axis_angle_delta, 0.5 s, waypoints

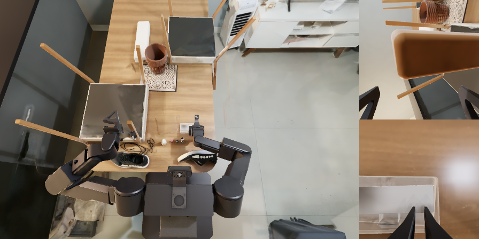R 422 -114 38, 41 0 -91, 1 -100 0, 11. L 342 299 450, 94 0 -34, -34 0 -94, 99. Camera 50 6 1293, 33 -1 -94, 1 -100 1

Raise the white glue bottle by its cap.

right position: -2.6 6.1 8.4; rotation: -0.16 0.48 0.86 16.7; gripper: 4.2
